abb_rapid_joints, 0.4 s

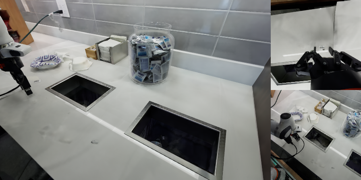R joints -5 -8 24 -162 8 154 15, 346 111 15, -3 0 -100, 6 100 0, 60. Camera 245 -575 381, 64 46 -61, 58 -82 -1
MoveAbsJ [-5.2,-8.1,24.3,-161.5,7.8,153.7,14.8], vmax, fine, tool0;
g_MoveTo 59.8;

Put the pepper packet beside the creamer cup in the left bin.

MoveAbsJ [-5.2,-8.2,24.4,-162.7,7.8,156.1,15.2], vmax, fine, tool0;
g_MoveTo 60.2;
